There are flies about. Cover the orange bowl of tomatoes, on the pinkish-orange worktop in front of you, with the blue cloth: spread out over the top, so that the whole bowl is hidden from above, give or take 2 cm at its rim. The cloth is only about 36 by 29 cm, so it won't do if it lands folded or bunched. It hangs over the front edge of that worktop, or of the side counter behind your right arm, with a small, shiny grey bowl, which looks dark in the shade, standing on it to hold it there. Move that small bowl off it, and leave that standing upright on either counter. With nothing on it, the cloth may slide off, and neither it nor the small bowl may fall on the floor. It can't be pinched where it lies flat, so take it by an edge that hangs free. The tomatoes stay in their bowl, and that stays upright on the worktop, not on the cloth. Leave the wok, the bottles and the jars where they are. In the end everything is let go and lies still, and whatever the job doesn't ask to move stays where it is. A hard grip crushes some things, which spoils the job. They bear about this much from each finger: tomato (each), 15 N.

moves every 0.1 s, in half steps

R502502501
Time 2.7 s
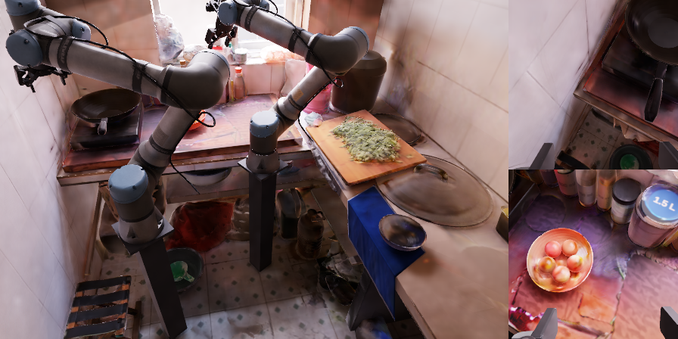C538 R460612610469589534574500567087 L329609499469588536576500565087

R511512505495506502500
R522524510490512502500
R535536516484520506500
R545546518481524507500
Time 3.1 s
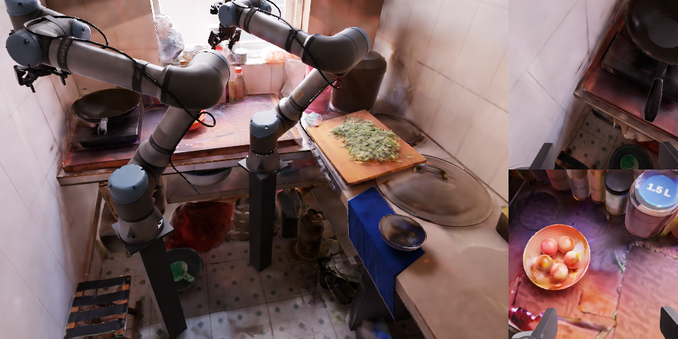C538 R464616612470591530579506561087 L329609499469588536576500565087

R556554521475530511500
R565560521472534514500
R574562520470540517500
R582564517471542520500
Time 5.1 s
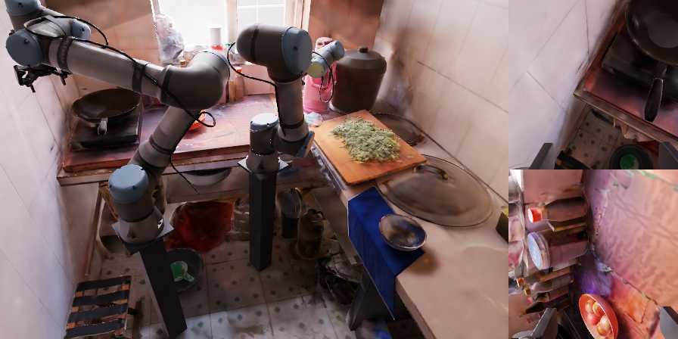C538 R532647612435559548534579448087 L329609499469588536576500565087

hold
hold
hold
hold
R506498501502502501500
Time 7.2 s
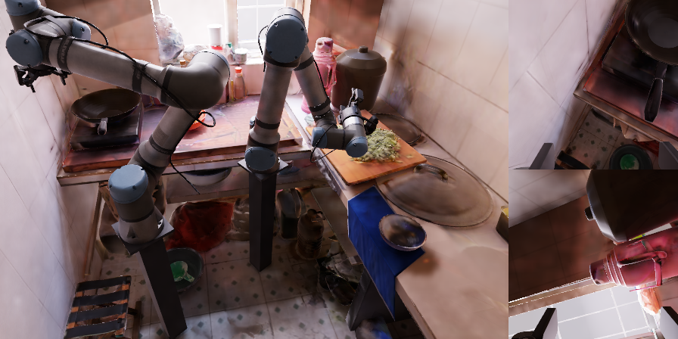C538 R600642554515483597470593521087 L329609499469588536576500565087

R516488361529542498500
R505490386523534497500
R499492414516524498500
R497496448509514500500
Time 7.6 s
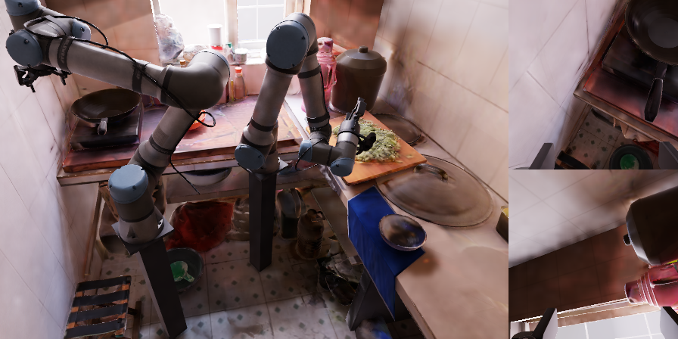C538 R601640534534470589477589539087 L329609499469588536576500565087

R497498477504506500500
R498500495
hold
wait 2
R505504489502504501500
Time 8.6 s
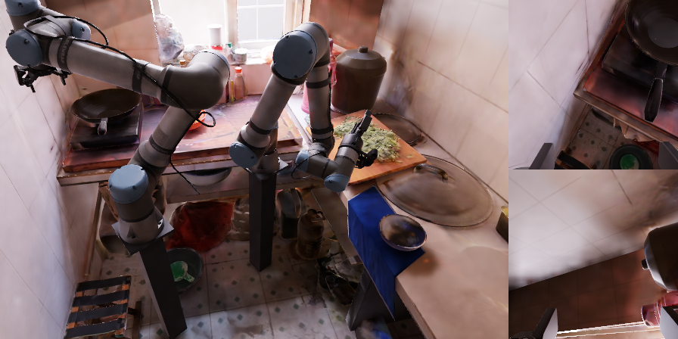C538 R607645513549463579486586549087 L329609499469588536576500565087

R521578273520558494500
R489598245521566492500
R450618230522572490500
R407634233522576490500
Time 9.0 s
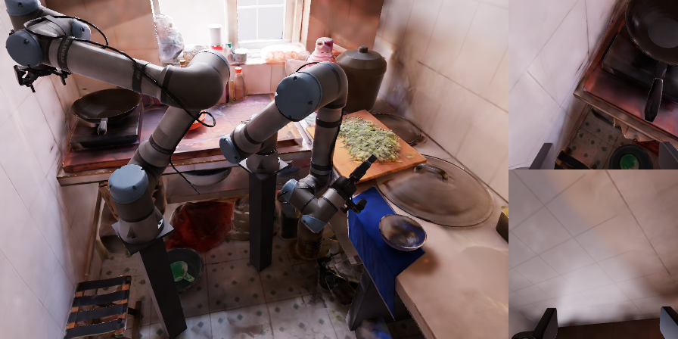C538 R603664467574451546515578561087 L329609499469588536576500565087

R366646251521576487500
R334648283518574488500
R316646323515570487500
R317634365514564489500
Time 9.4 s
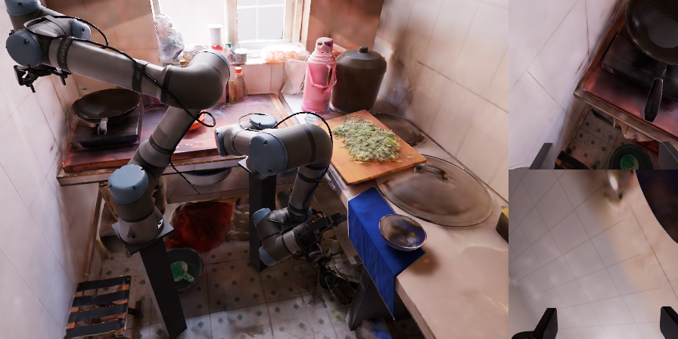C538 R573690428581441503548569554087 L329609499469588536576500565087

R336616407511554490500
R370590442508542493500
R417556469503526497500
R463524490501512498500
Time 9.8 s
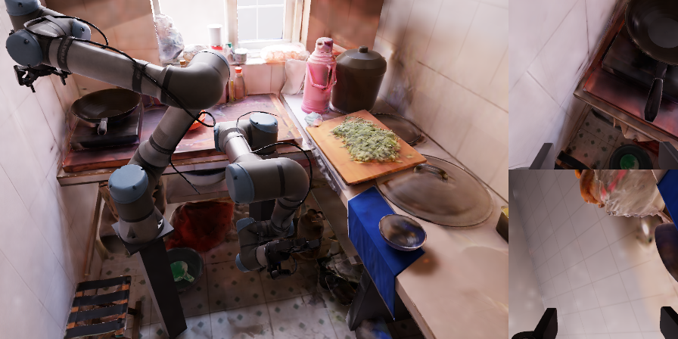C538 R552705418576439481563564544087 L329609499469588536576500565087

R492504499
hold
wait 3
R505506498
R514520489496498498500
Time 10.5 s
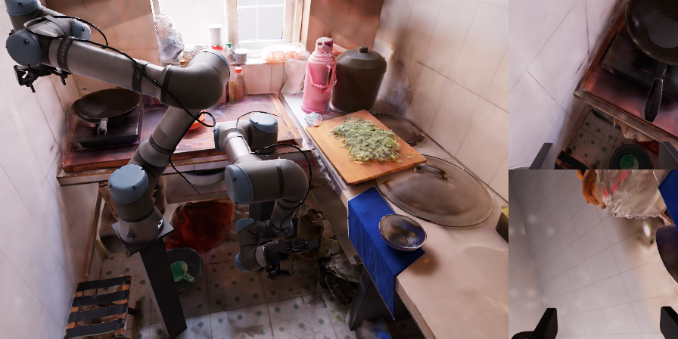C538 R552706418576438480563564543087 L329609499469588536576500565087

R530540478489498495500
R544560469483498494500
R558576469480500491500
R567588469476500489500
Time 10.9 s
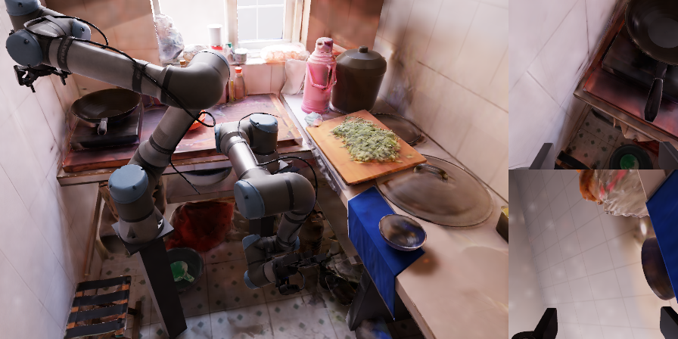C538 R560717412573433488566566537087 L329609499469588536576500565087

R575596474475500487500
R578598482473498486500
R577598495477498483500
R573594504477498483500
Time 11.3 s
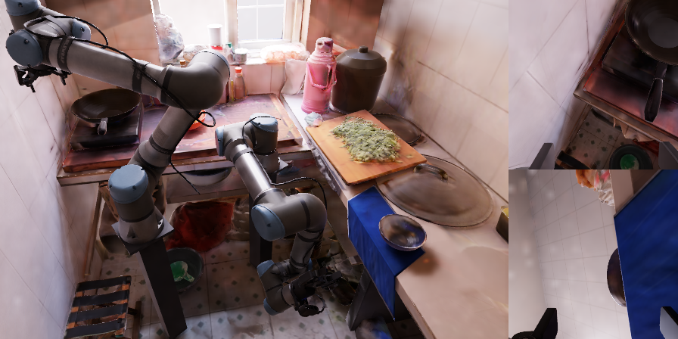C538 R574735410566425500572564526087 L329609499469588536576500565087

R565588512480500482500
R556576516482500486500
R546564519486500487500
R534548517489500491500
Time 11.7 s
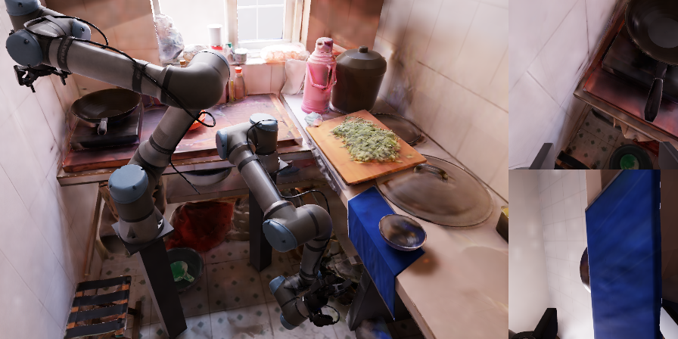C538 R584748412559420509578560520087 L329609499469588536576500565087

R521530512493500492500
R508512506
hold
hold
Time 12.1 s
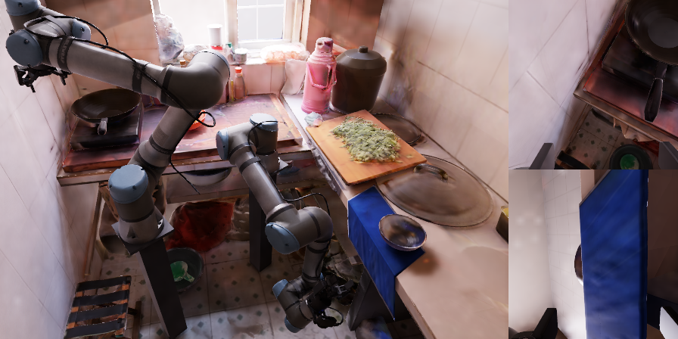C538 R586751413557419511579558518087 L329609499469588536576500565087

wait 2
L503500503
L511502514498506499500
L523506528497512497500
L538508543497520497500
L552510556495524496500
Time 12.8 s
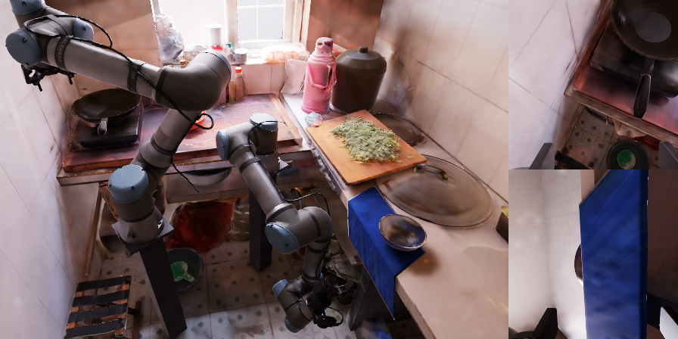C538 R586751413557419511579558518087 L334610504473589537581500558087

L566512567494532495500
L580516575492536494500
L596518580492540494500
L611520580489544495500
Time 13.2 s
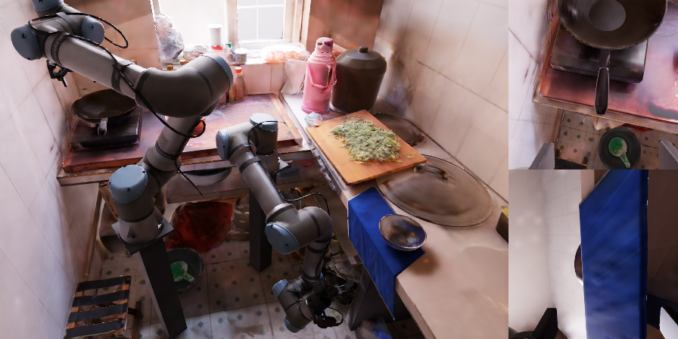C538 R586751413557419511579558518087 L350614518485592537593499538087

L625520578487548494500
L638520573486552496500
L652522566486554498500
L661524557485554500500
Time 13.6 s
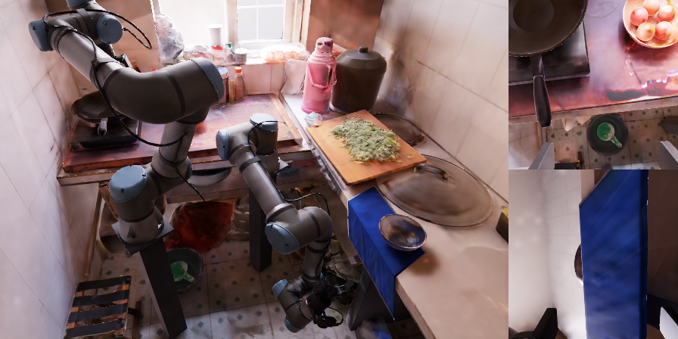C538 R586751413557419511579558518087 L376618531499595532600499506087

L669524543485556500500
L675524530484556502500
L678524514486558502500
L679524501485556504500
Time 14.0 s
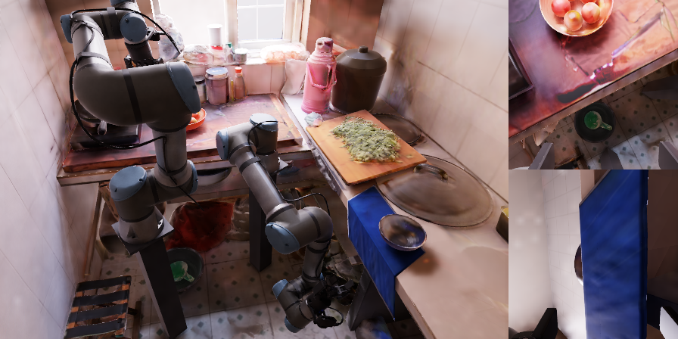C538 R586751413557419511579558518087 L408622536508598521595499470087

L673524486487556505500
L667522474488554508500
L657522463490552508500
L648520454490548508500
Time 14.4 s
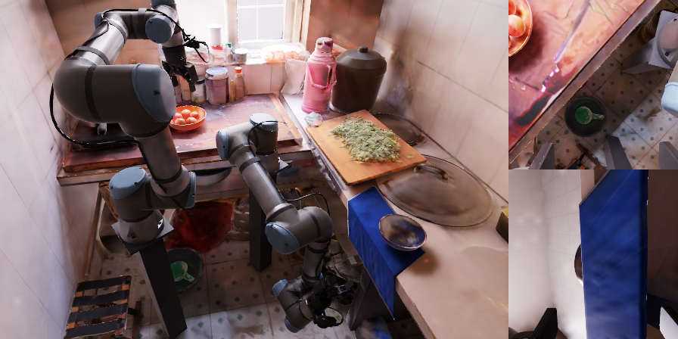C538 R586751413557419511579558518087 L438627531508599510580499439087

L635518449490544508500
L619516446492540507500
L601514447494536508500
L584514450497532507500
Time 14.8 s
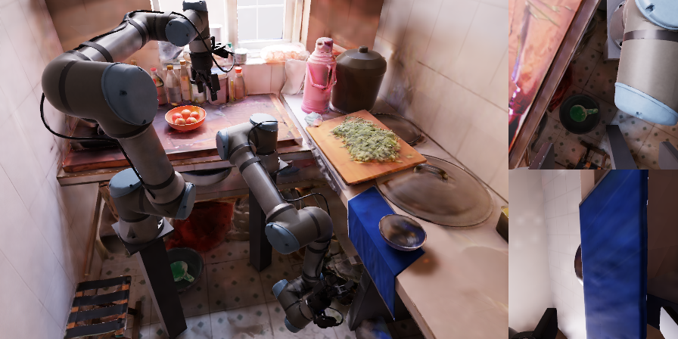C538 R586751413557419511579558518087 L459630521505600504562500421087

L567510458498526505500
L547508468498518504500
L528504482499510502500
L512500492
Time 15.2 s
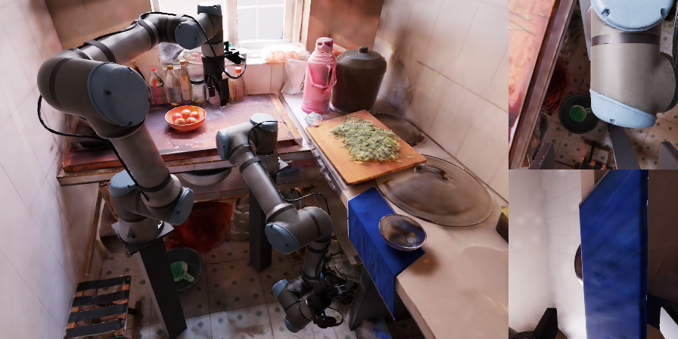C538 R586751413557419511579558518087 L467631516503600502553500415087

L503498497
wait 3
L507500503500502500500
L525502507501508503500
L557506515503516503500
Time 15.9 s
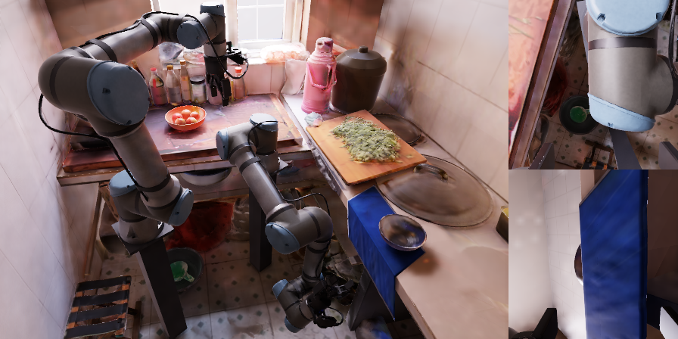C538 R586751413557419511579558518087 L470631516502600502550501414087

L590510519505524504500
L625516519507532503500
L657522511511538505500
L689534495513544506500
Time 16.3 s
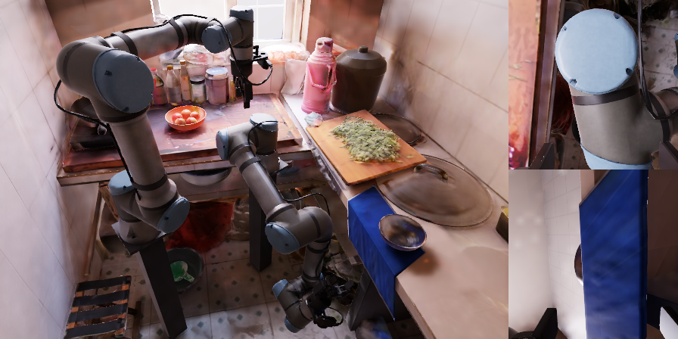C538 R586751413557419511579558518087 L494634519501600507531507405087

L716546472513548506500
L739560441514550504500
L756572404516552503500
L760584365516554503500
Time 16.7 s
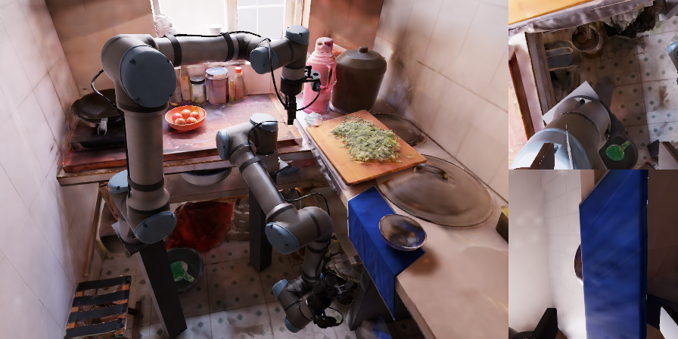C538 R586751413557419511579558518087 L538645506502599516499516401087

L755596327517554501500
L657564380509534500500
L644570359510534498500
L650582322510538498500
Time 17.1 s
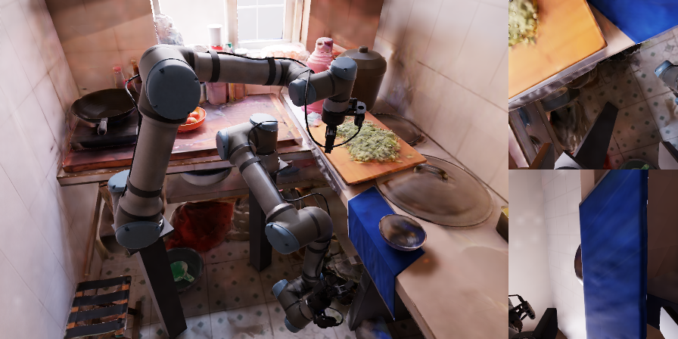C538 R586751413557419511579558518087 L572659480507597523474524406087

L631574340510534498500
L606574337510530498500
L599582312511532496500
L585574330508528497500
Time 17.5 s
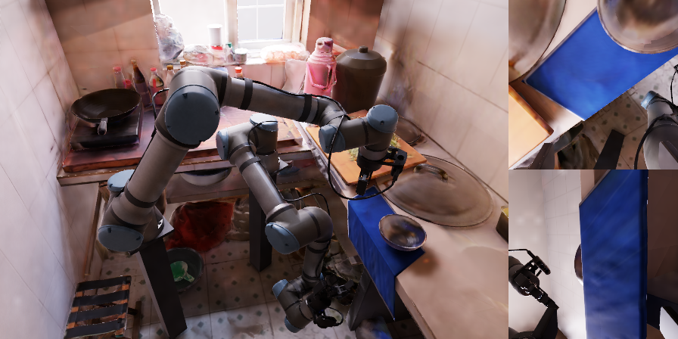C538 R586751413557419511579558518087 L594674445514595527455530416087

L562568346506524496500
L553568342506522496500
L556584302506528496500
L533562353505520498500
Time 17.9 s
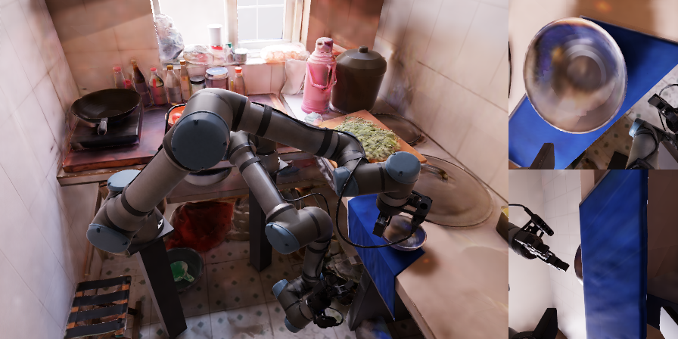C538 R586751413557419511579558518087 L603687416521594527444534425087

L519540410503514497500
L508518462503506499500
L501506492
hold
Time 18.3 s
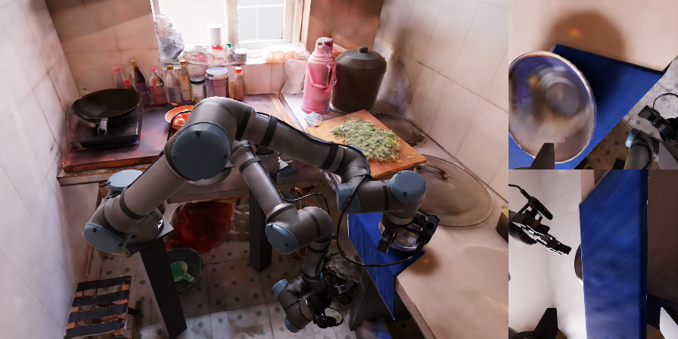C538 R586751413557419511579558518087 L605690408522593528441536428087

hold
hold
R509494500 L505510502500500500488
R520490500 L512516508500500500488
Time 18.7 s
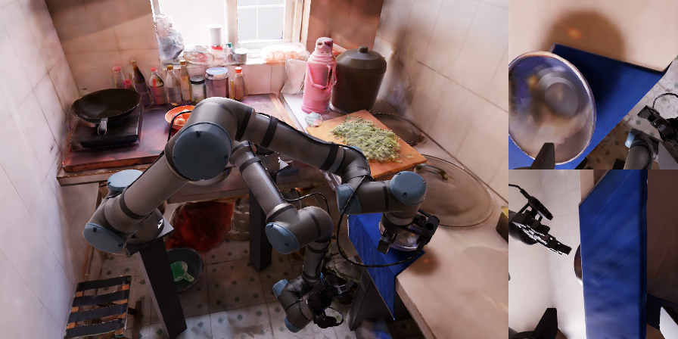C538 R587751414557419511579558518087 L605691408522593528441536428081

R527484499 L517522510500500500478
R527484499 L516522514500500500489
R525484498502502501500 L517522512500500500478
R524484500 L515520511500500500488
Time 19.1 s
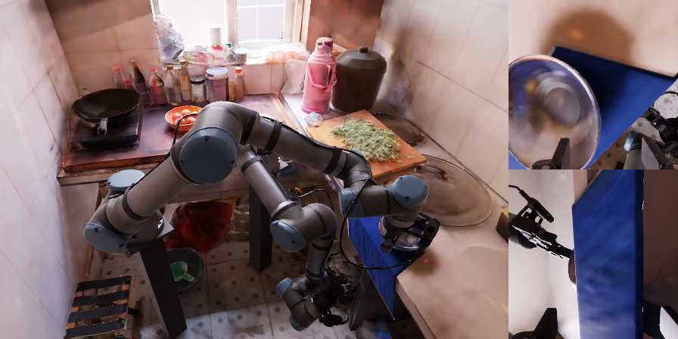C538 R591748413558419510579558518087 L608695409522593528441536428058

R516488498 L512512508498500499489
R516490498 L509512509498500499491
R516490498 L509514509500500500491
R518488499 L508516510500500500492
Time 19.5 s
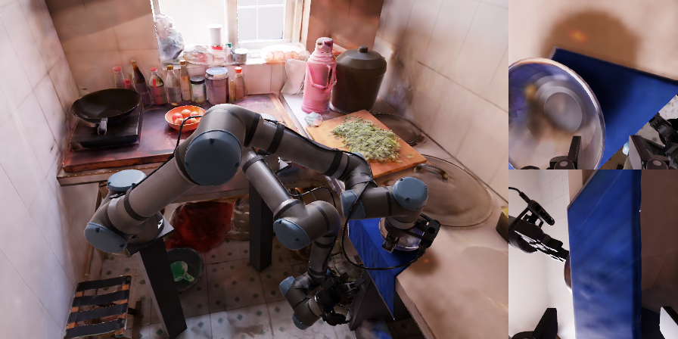C538 R594746413558419509579559518087 L610698410523593527441536428044

R513488499 L507514508
R513488501 L507512508
R513486501 L504516506
R511488500 L506512507
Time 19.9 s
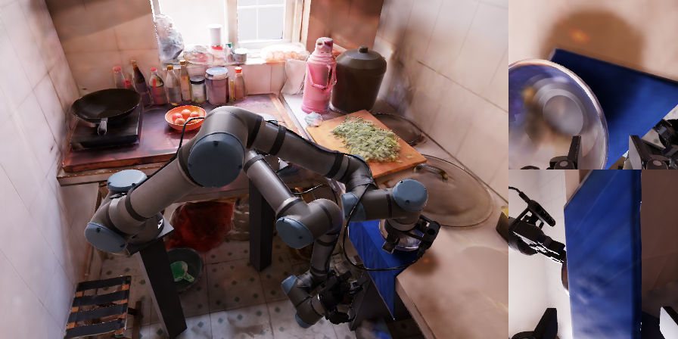C538 R597744414558419509579559518087 L611700411523593527441536428044

R507490499 L504510506
R506490501 L504510506
R506490501 L502510505
R506490501 L502512505
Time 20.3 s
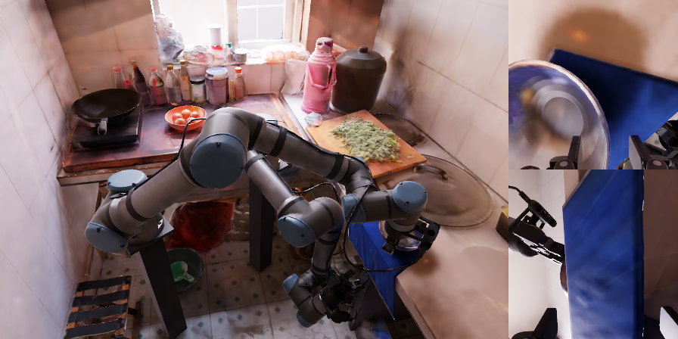C538 R598743414558419509579559518087 L611702412523593527441536428044

R505492498 L502510505
R504492500 L501508507
R504494500 L502506505
R504494500 L500506504
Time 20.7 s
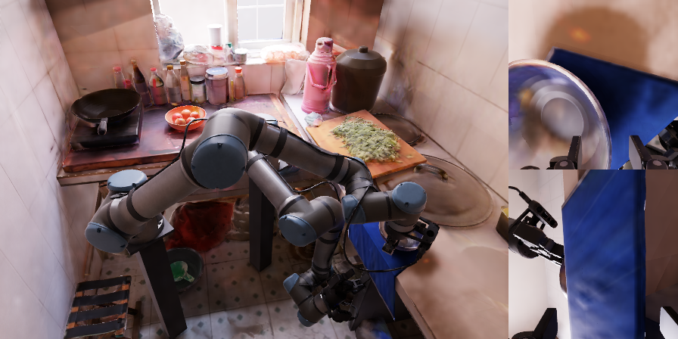C538 R599742414558419509579559518087 L612703412523593527441536428044

R504494500 L501506503
R503494499 L500504504
R502494501 L500506504
R503494499 L502506505
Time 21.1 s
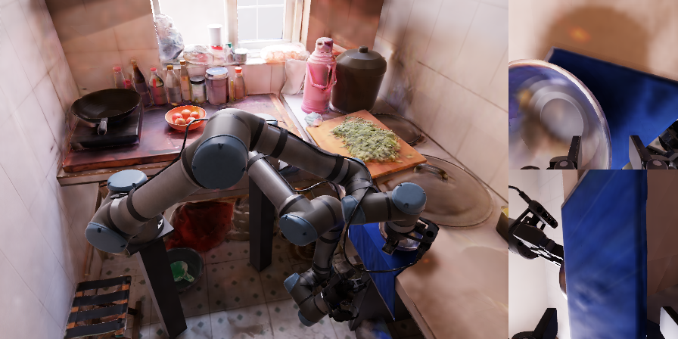C538 R599741414558419509579559518087 L612704412523593527441536428044

R504494500 L500508504
R504494500 L502506505
R504494502 L503506503
R503494499 L500506504
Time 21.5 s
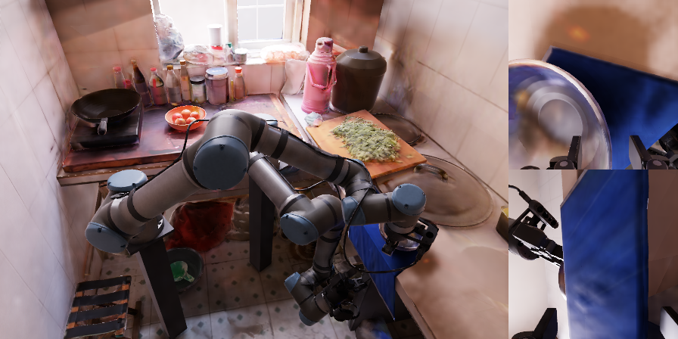C538 R600740414558419509579559518087 L612705413523593527441536428044

R503494499 L502506505
R503494499 L502504505
R502494501500502500460 L501504503500500500460
R502496501500502500460 L501500503500500500460
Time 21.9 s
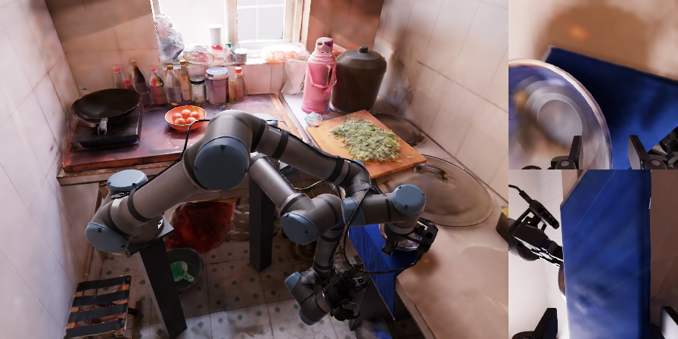C538 R600739414558419509579559518079 L612706413523593527441536428034

R500498500500500500460 L501500503500500500460
R501498498501500498460 L501500503500500500473
R501498498501500498460 L501500503500500500488
R500500500500500500460 L499502502500500500490
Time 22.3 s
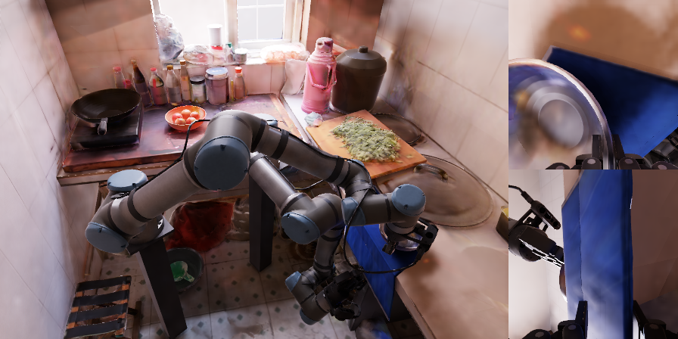C538 R601739414557419509579558518030 L612706413523593527441536428010

R500502500500500500462 L499502502500500500490
R500502500500500500476 L499502502500500500490
R500500500500500500488
R502502501500498500488
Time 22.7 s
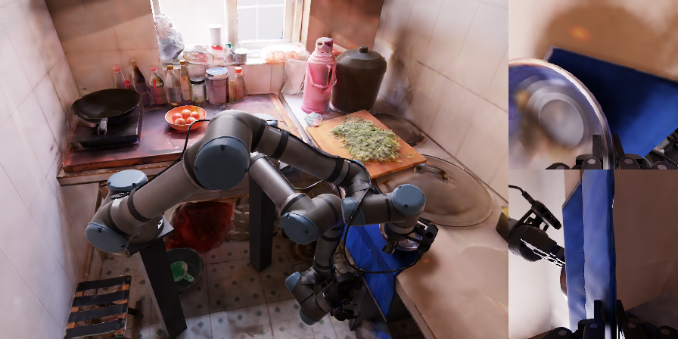C538 R600739414557419509580558518011 L612706413523593527441536428010

R502502501500500500488
hold
hold
hold
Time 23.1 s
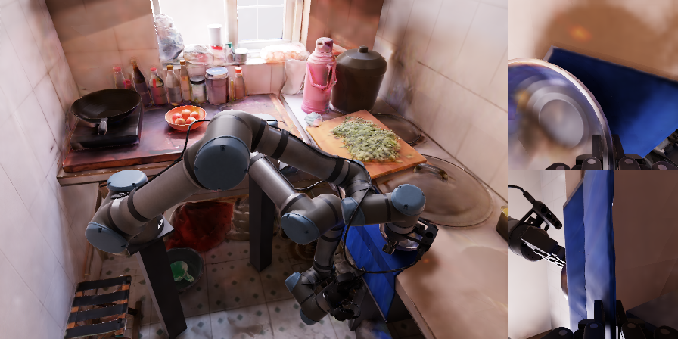C538 R600739414557418509580558517011 L613706413523593527441536428010

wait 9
R499502502
R496502500
R492500499
R492502499
R494502499499498502490
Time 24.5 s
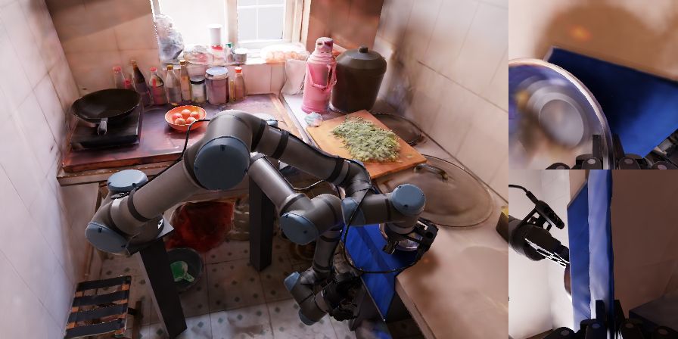C538 R599738414557418509580557517008 L612706413523593527441536428010

R494502499499498502491
R496504500501500503492
R496504500
R496504500
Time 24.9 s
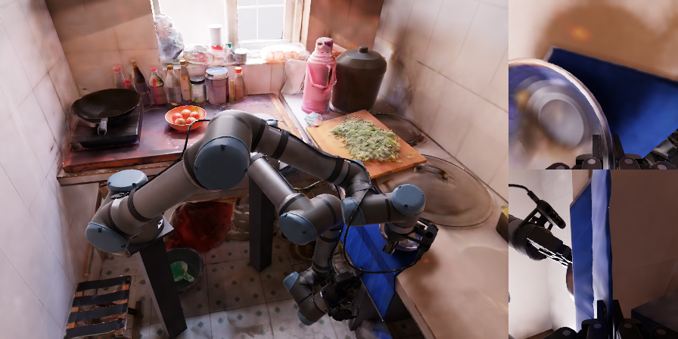C538 R598738413557418509580558517006 L612706413523593527441536428010

R494506499
R494506499
R494506499
R496506500
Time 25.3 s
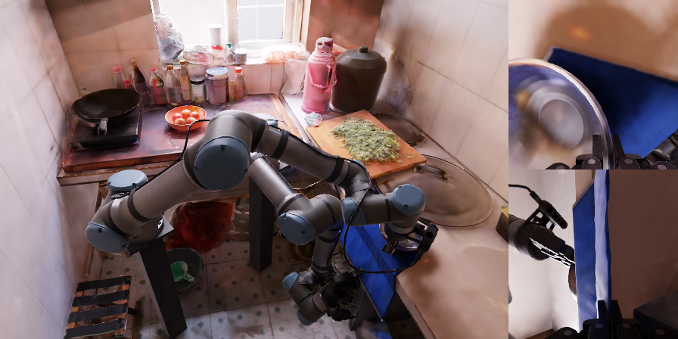C538 R597738413557418509580558517004 L612706413523593527441536428010

R494506499
R495506502
R493506501
R495506502
